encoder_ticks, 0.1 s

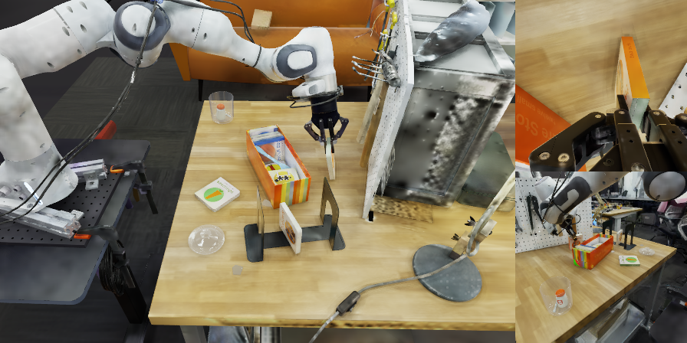R joints 39 76 -41 -50 13 119 118, 786 170 82, 19 -43 -88, 96 -12 26, 14. Camera 595 -657 724, -2 74 -67, 100 3 0
2493,2908,1584,1481,2190,3398,3396,14

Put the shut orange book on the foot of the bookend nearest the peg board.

2486,2915,1585,1495,2189,3393,3397,0
